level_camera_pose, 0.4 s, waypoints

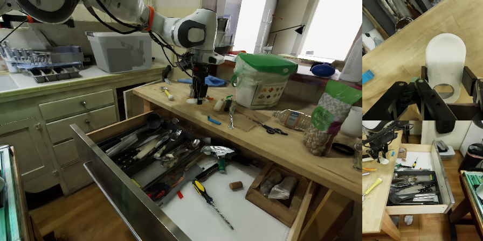R 93 290 749, 2 100 2, -21 -1 98, 49. Camera 335, 3 47 88, 100 -6 0
R523572437502600502479499598049

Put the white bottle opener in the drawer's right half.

R522570436500600500479500598009
